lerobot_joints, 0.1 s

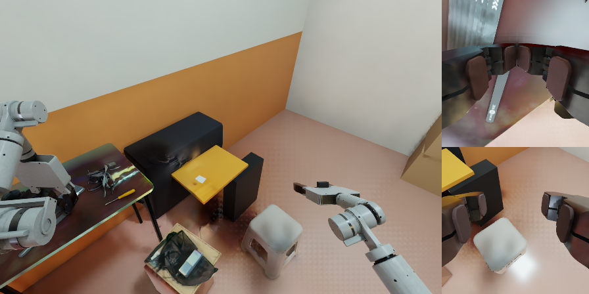R joints 111 -87 70 82 -9 -54 -159, 734 -429 -26, 76 -1 -65, 0 -100 1, 101. L joints -136 -79 86 -67 -6 114 11, 569 630 25, 0 0 -100, -7 -100 0, 15. Torso joints 290. Base. Camera 57 1 779, 77 0 -64, 0 -100 0
{"right_j1.pos": 110.8, "right_j2.pos": -87.2, "right_j3.pos": 70.4, "right_j4.pos": 81.8, "right_j5.pos": -8.7, "right_j6.pos": -53.9, "right_j7.pos": -158.7, "right_grip.pos": 100, "left_j1.pos": -136.1, "left_j2.pos": -78.9, "left_j3.pos": 85.9, "left_j4.pos": -66.6, "left_j5.pos": -5.7, "left_j6.pos": 113.7, "left_j7.pos": 10.8, "left_grip.pos": 15, "t1.pos": 290.1, "forward.pos": 0.0, "left.pos": 0.0, "turn_left.pos": 0.0}

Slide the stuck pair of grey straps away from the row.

{"right_j1.pos": 110.8, "right_j2.pos": -87.2, "right_j3.pos": 70.4, "right_j4.pos": 81.8, "right_j5.pos": -8.7, "right_j6.pos": -53.9, "right_j7.pos": -158.7, "right_grip.pos": 100, "left_j1.pos": -136.8, "left_j2.pos": -78.6, "left_j3.pos": 87.0, "left_j4.pos": -64.9, "left_j5.pos": -6.7, "left_j6.pos": 112.6, "left_j7.pos": 13.5, "left_grip.pos": 15, "t1.pos": 290.1, "forward.pos": 0.0, "left.pos": 0.0, "turn_left.pos": 0.0}
